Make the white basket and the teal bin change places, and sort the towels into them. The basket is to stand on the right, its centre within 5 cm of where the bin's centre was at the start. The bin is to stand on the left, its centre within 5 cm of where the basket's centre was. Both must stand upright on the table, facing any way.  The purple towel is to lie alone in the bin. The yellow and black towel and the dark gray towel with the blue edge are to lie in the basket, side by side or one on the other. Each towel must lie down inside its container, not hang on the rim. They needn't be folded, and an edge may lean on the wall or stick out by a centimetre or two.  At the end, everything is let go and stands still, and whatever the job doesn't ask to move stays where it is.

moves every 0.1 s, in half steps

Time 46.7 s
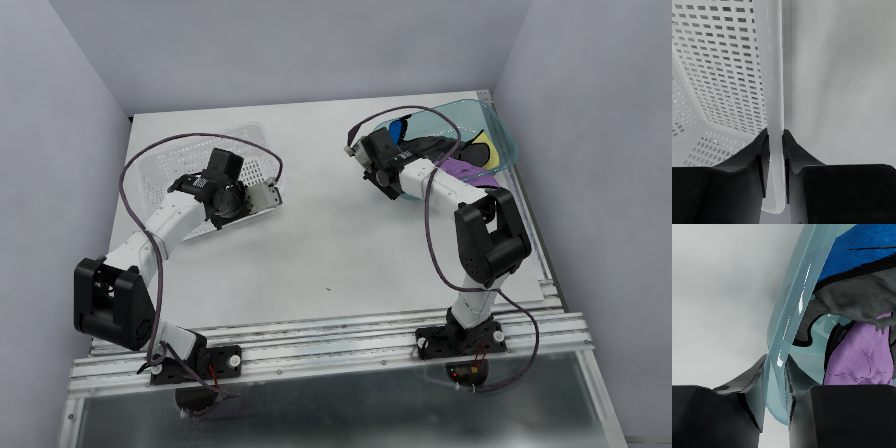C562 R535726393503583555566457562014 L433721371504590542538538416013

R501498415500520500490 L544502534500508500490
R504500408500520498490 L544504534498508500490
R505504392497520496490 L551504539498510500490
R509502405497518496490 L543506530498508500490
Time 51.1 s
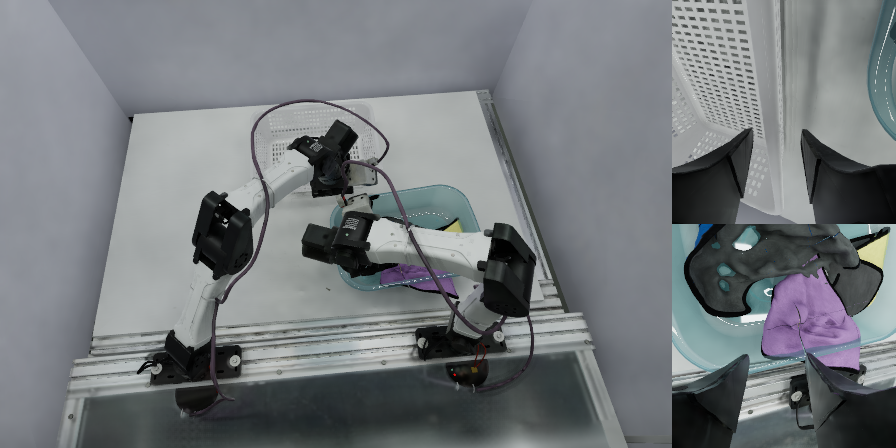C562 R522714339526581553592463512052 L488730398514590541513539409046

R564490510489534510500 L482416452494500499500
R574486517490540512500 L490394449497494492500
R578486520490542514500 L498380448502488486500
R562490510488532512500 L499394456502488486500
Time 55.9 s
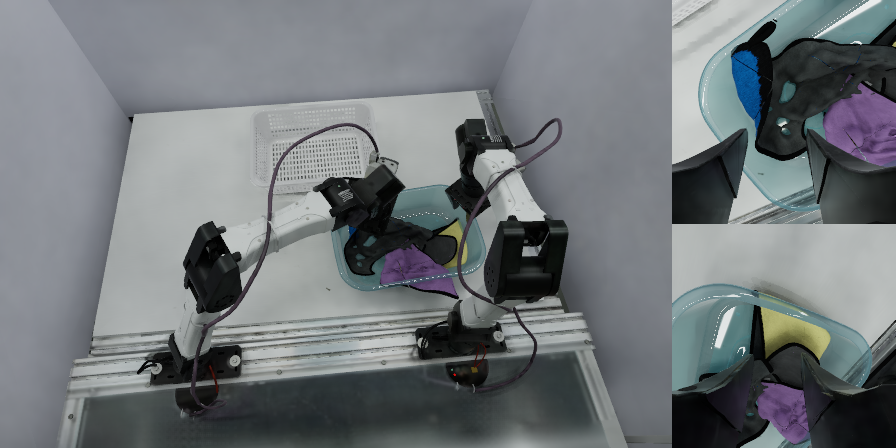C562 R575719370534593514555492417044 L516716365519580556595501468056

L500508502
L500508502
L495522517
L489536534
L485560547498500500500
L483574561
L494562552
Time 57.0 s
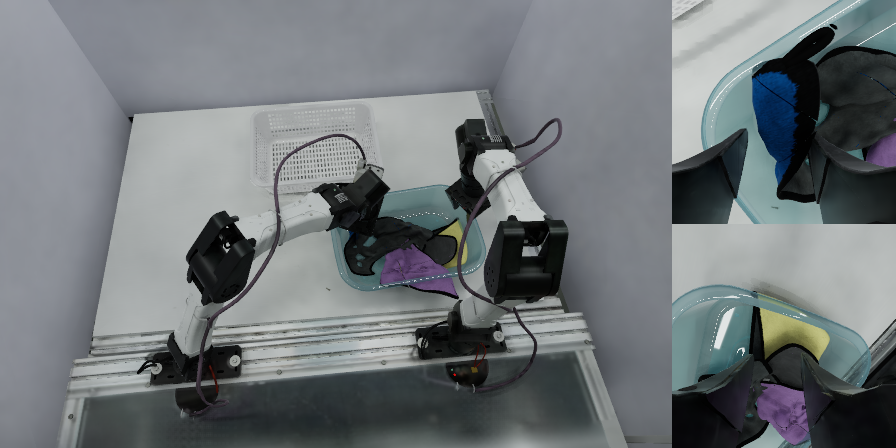C562 R575719370534593514555492417044 L510734373513582556596504472056

L524530510503506491500
L522512509503506491500
L519510503501506494500
L514512500499506496500
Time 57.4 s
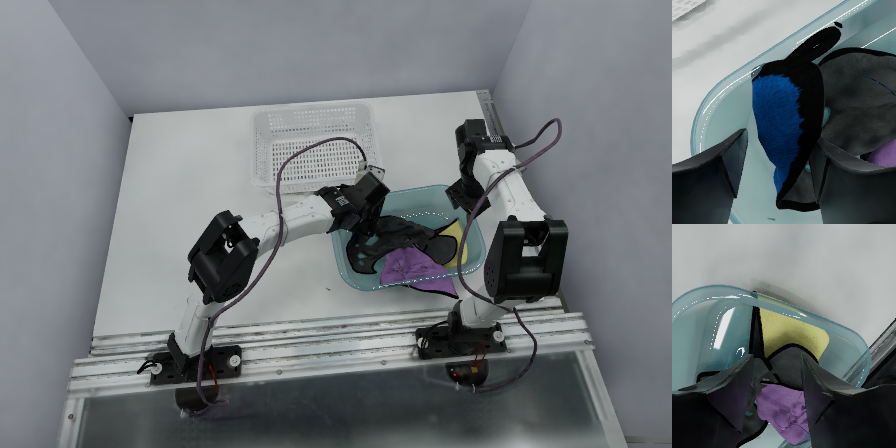C562 R575719370534593513555492417044 L511736374515581557596502471056

L512512500499506496460
L512512500499506496460
L508510499500504498460
L503512495498504500482
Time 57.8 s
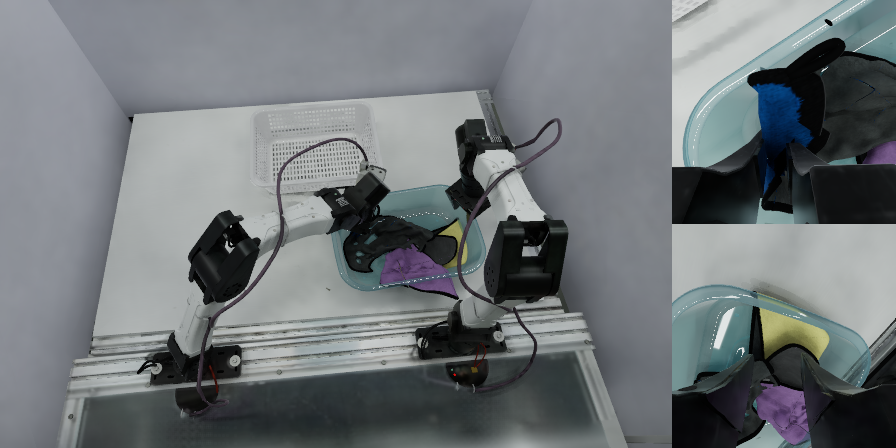C562 R575719370534593513555492417044 L513736374518580557595500470017

L500508498498502500484
L498508498498500502485
L497506496498500502485
L499484496500500500490
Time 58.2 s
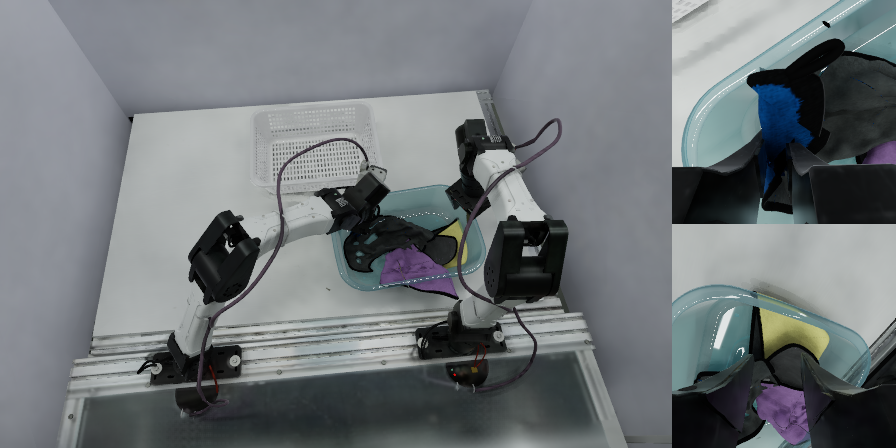C562 R575719370534593514555492417044 L513736374519580557595500469017

L498460498502500500490
L498414498508502497490
L498368498514502496490
L495324505519502491490
L499330506520502489490
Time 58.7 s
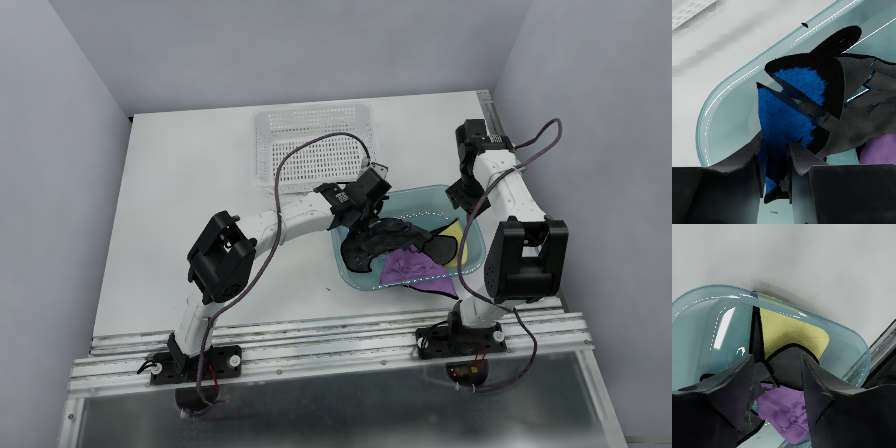C562 R575719370534593514555492417044 L513730374518581557595502468017

L499354508522500486490
L493346509522500486490
L488332512524500488490
L490344512522500488490
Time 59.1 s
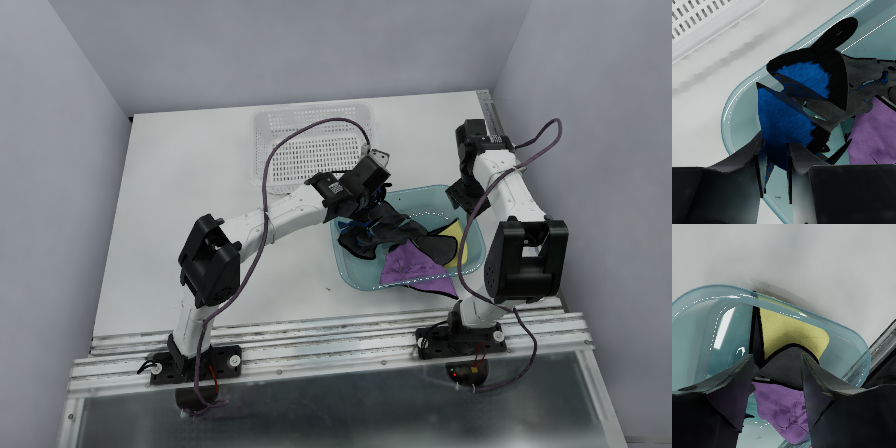C562 R575719370534593514555492417044 L513718375521578560594501466016

L484314517528498485490
L480346511524496488490
L476328514526496488490
L475356510522496488490
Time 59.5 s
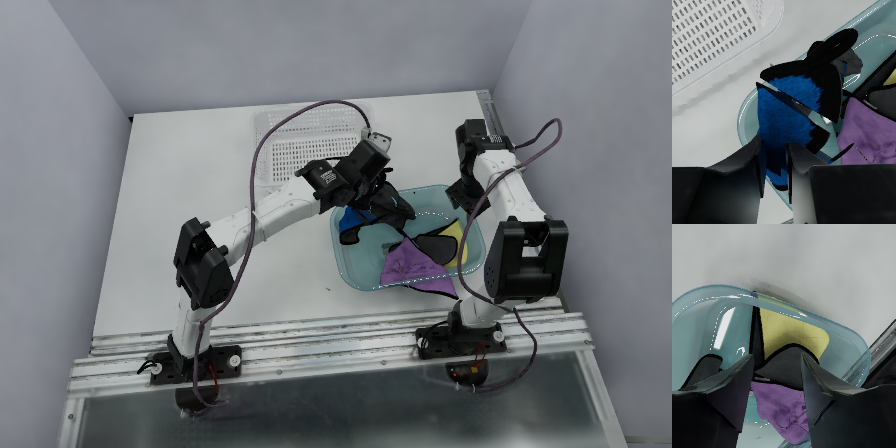C562 R575719370534593514555492417044 L513705377524573564593501464016

L472330515524496486490
L473358510522496486490
L471354511522496486490
L469368509520496489490
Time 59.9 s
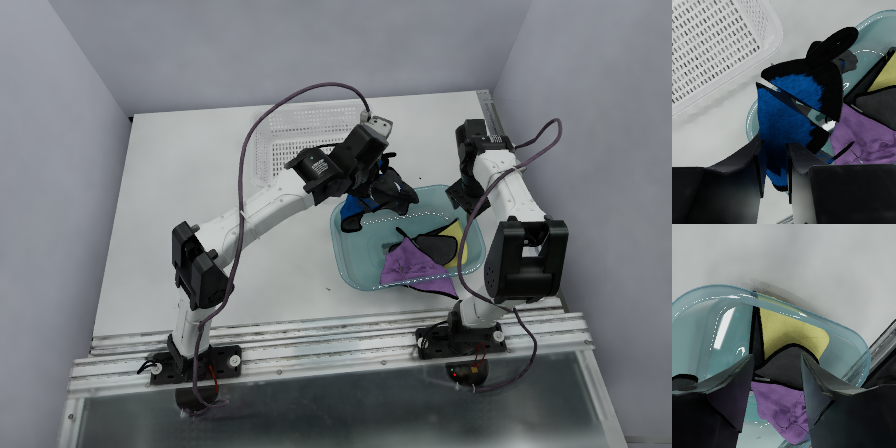C562 R575719370534593514555492417044 L513692378527569567593500463016

L469384507519494491490
L473402508517494491490
L474432504513494494490
L476440504511494494490
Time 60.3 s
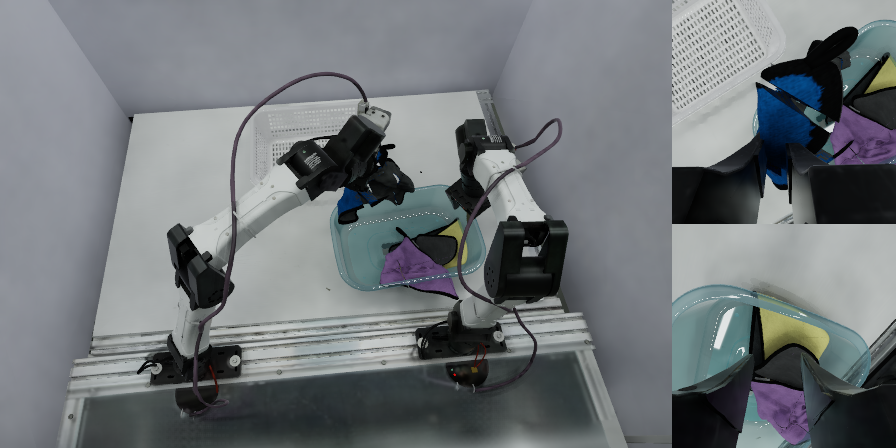C562 R575719370534593514555492417044 L512687378528568568593500462016

L479438505511494492490
L481436507513494490490
L483438507513494490490
L486448504511494492490
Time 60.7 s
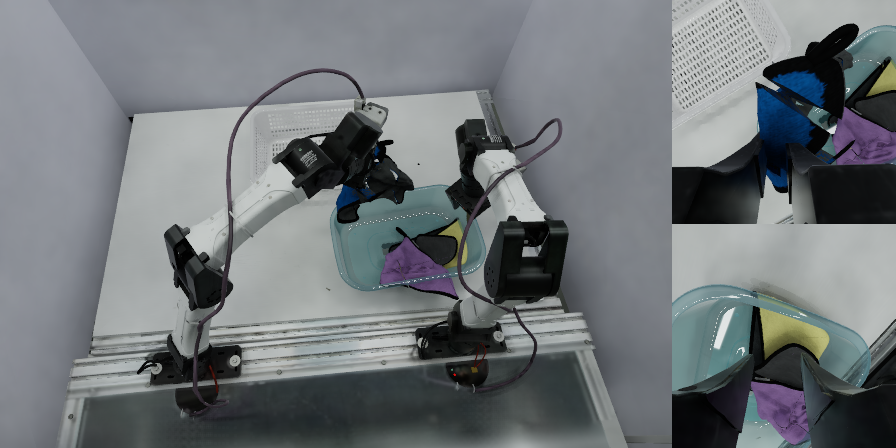C562 R575719370534593514555492417044 L511683379527566570593501464016

L490456502509496493490
L496474499505498495490
L500494498
L504508499
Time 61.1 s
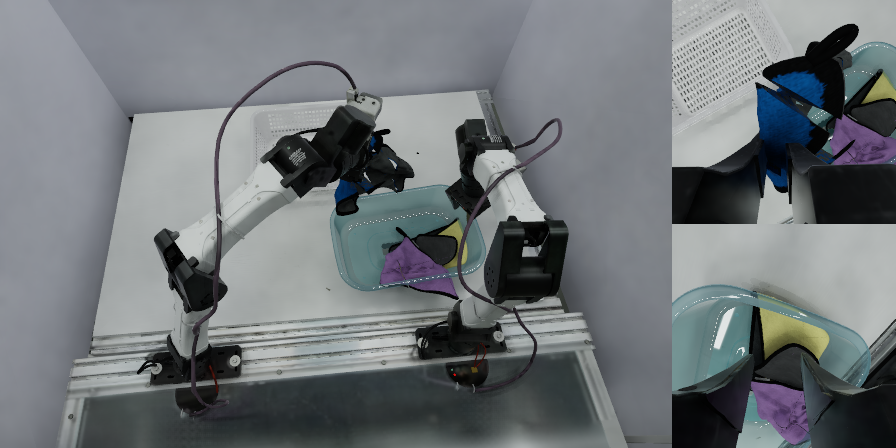C562 R575719370534593514555492417044 L509677379528562574594499465016

L506514499
L506514499
L506514499
L506514499
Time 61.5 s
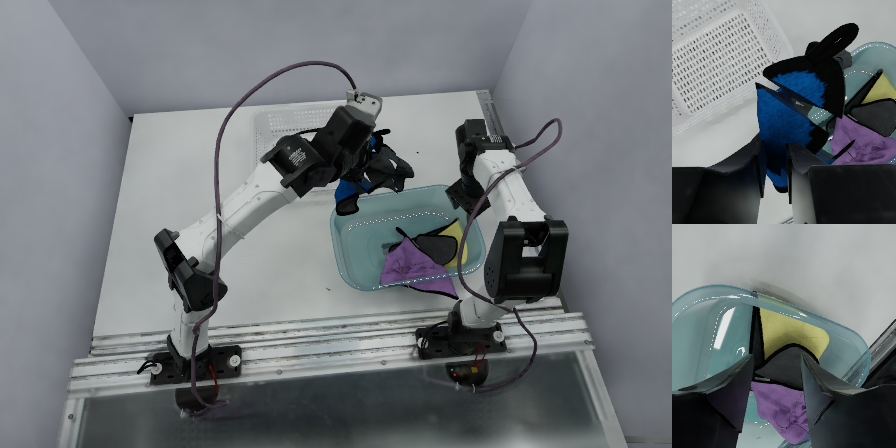C562 R575719370534593514555492417044 L509677379528562574594499465016

L506514499
L504514499
L504514501
L504514501
R492516501501500494500 L494512513
R484530501502498486500 L486512527
R476550502504498477500 L469510549500502500490
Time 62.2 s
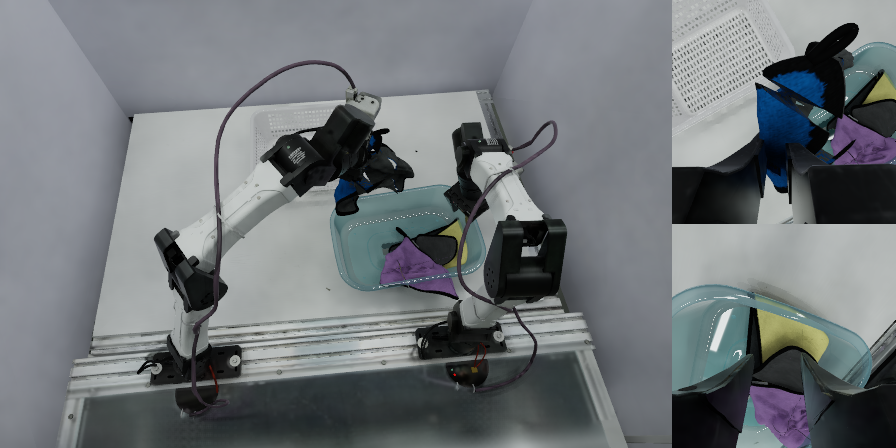C562 R574722369537592513556489418044 L508678380528562573594499466016

R467558509507498470500 L454506570502502498490
R470558515509502470500 L455504574506504497490
R479558520511504470500 L457496574508506497490
R483560519509506470500 L465490570509510494490
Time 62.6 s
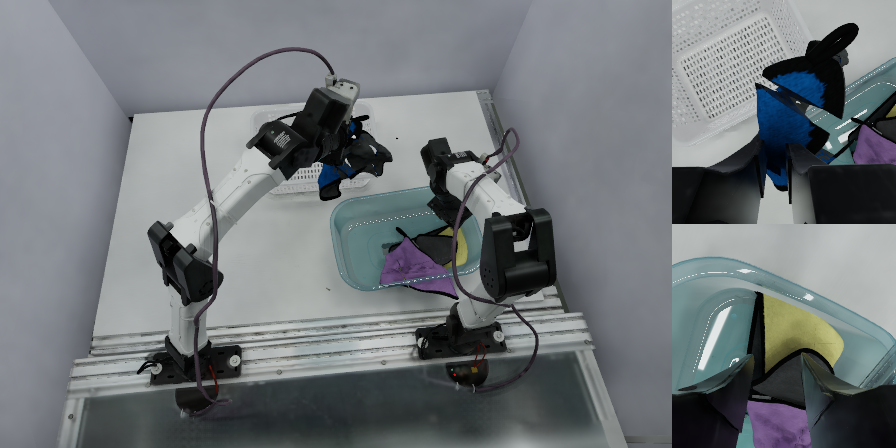C562 R569730369547586517558484420044 L499680392525562574595499468016

R484560515510506472500 L465484572511512494490
R490542514509506478500 L477486556509510494490
R498534511508506485500 L477490558507510495490
R504528510504506489500 L477494562507510495490
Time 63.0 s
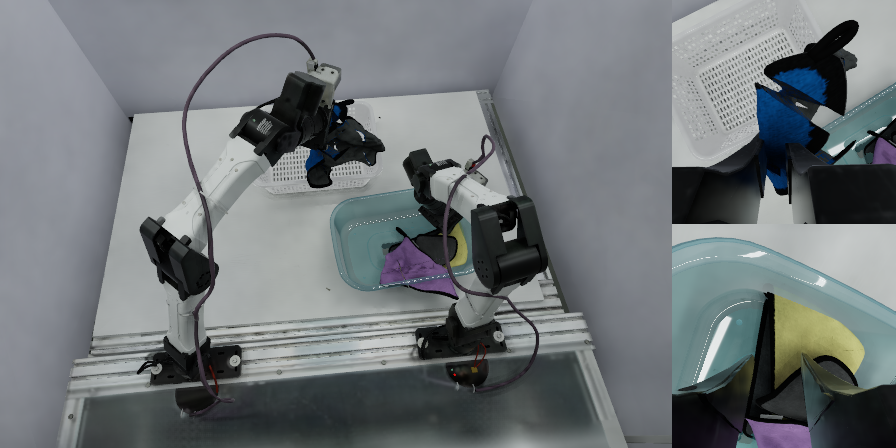C562 R566736371554581520556483419044 L491679401526560575595499468016

R503534506503504491500 L470492576507510495490
R500532502499502492500 L477484560509508494490
R500532498499502494500 L474478563511508494490
R498532500 L476478563511510494490
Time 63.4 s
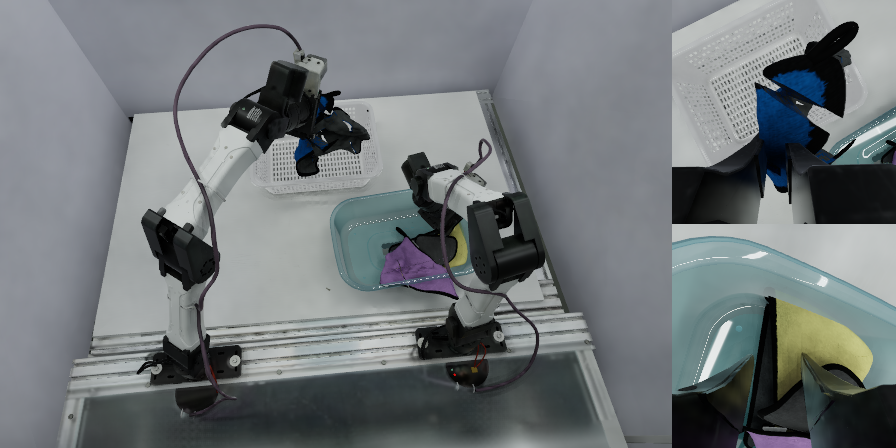C562 R567739371556581520555483418044 L484681410526560575595499469016

R500536498 L473478573513512492490
R500534498497500494500 L466500578509510494490
R498530500 L460520577504508497490
R498526500 L469526570502510498490
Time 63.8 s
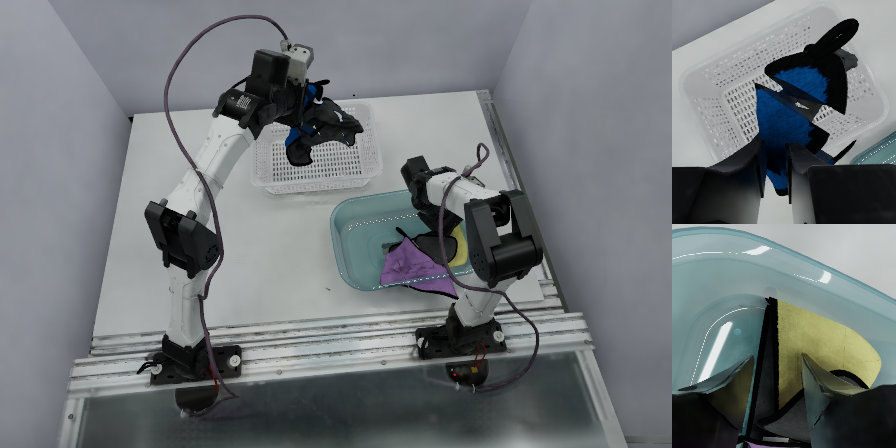C562 R567742371556580520554483418044 L477684421526560576595498468016

R500524498 L477534562500510498490
R500524498 L478544552498510500490
R499522496 L477548546496510501490
R497522496497500496460 L480556540494508501490
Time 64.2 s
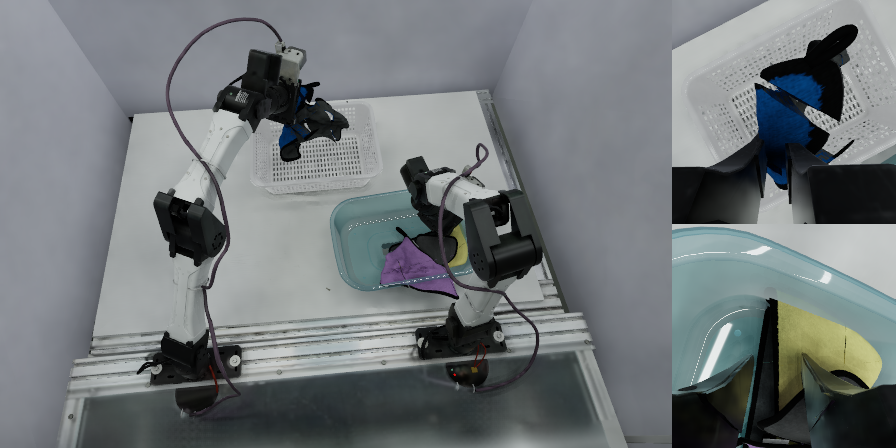C562 R567742371557580521554482418037 L472694429526563573595498468016

R497522496497500496460 L481562535494508501490
R496522499496500499470 L484566529492506501490
R496522490494502501492 L488570526492506501490
R496518488492502501492 L488582524490504504490
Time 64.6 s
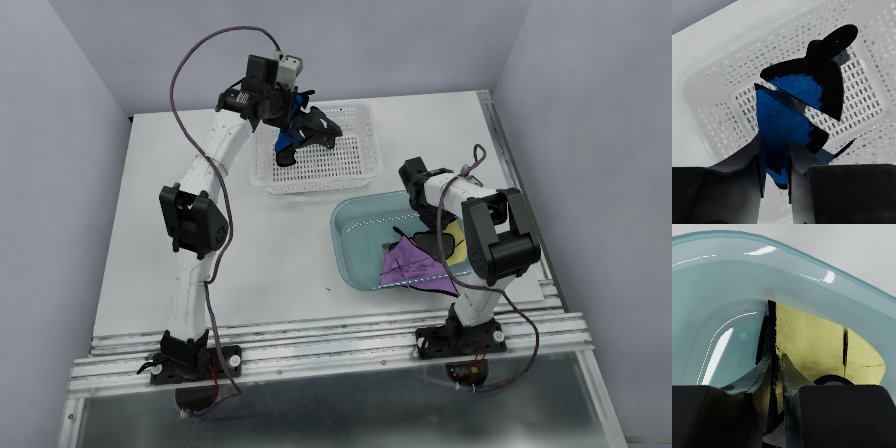C562 R567743372558578522555483418009 L469704433524568569595499468016

R496518486492502501492 L487590520490504504490
R496518486492502501492 L487596518486504504490
R496518486492502501492 L487594518486502504490
R496518486492502503492 L491574520490502502490
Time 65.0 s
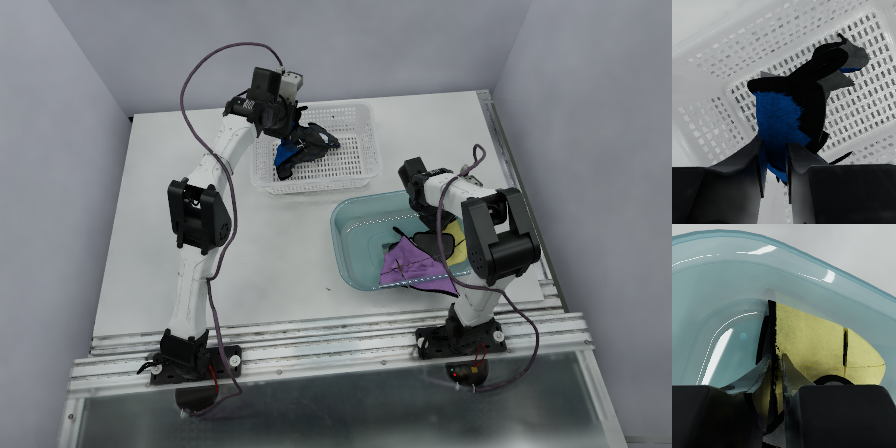C562 R567743372558578523555483418009 L466720434521575563595499469016

R489498492501500504492 L491568518490502502490
R481480495507496505492 L491560518490502504490
R469454499517492507492 L493542517492502501490
R460428504526488512492 L491534509492502501490
